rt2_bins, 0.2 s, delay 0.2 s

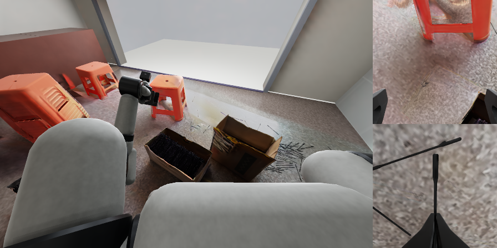R 160 -473 69, -1 0 -100, 32 -95 0, 2. L 596 273 429, 74 11 -66, -4 -98 -21, 89. Base. Camera 63 60 774, 71 1 -71, 0 -100 0

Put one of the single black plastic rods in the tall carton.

0 157 125 149 132 120 122 255 128 128 128 128 128 128 3 128 128 128
